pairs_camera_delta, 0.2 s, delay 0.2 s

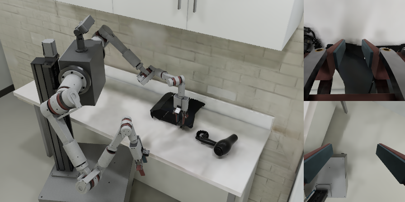R -38 344 1570, 24 81 54, -11 58 -81, 78. L 179 125 1950, 3 79 62, -86 -30 42, 33. Camera 1290, 0 -83 -56

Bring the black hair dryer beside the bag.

R: position x=+1 y=+0 z=-3 | L: position x=-2 y=-8 z=-9 rotation rx=-0.1 ry=-0.1 rz=-0.1 grip=+1
